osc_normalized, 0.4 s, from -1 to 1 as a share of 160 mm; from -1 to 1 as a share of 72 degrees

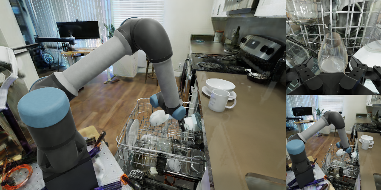R 658 -21 -193, 12 -43 -90, 77 61 -19, 85. Camera 32 -425 435, 51 71 -49, 81 -58 1

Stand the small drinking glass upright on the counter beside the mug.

[0.000, -0.003, 0.002, -0.008, -0.005, 0.000, -0.69]
